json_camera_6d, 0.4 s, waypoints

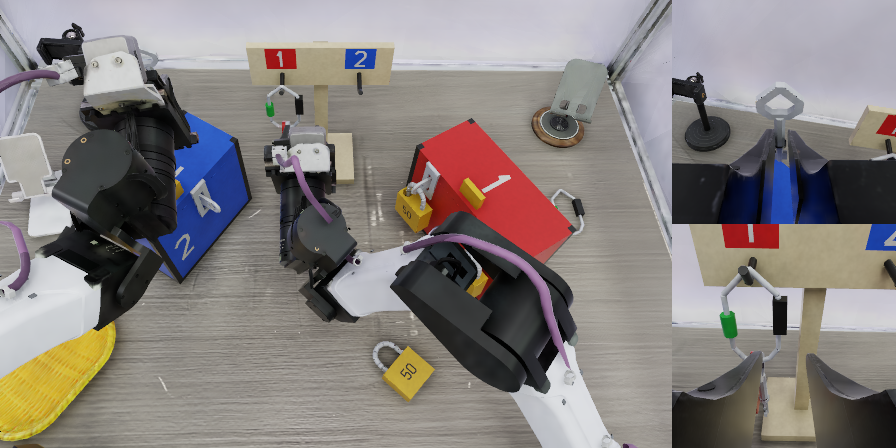R -47 -128 700, -2 -97 26, 100 -2 2, 34. L -208 -163 574, -15 -92 36, 99 -16 1, 10. Camera 720, 2 -48 -88
{"right": {"position": [-0.047, -0.128, 0.700], "rotation": [0.010, -0.256, -0.967, 1.000, -0.021, 0.016], "gripper": 0.034}, "left": {"position": [-0.208, -0.163, 0.574], "rotation": [-0.049, -0.355, -0.934, 0.987, -0.158, 0.009], "gripper": 0.010}}

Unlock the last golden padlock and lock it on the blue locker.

{"right": {"position": [-0.033, -0.078, 0.675], "rotation": [-0.055, -0.410, -0.911, 0.995, -0.100, -0.015], "gripper": 0.078}, "left": {"position": [-0.208, -0.163, 0.574], "rotation": [-0.048, -0.355, -0.934, 0.987, -0.158, 0.009], "gripper": 0.000}}
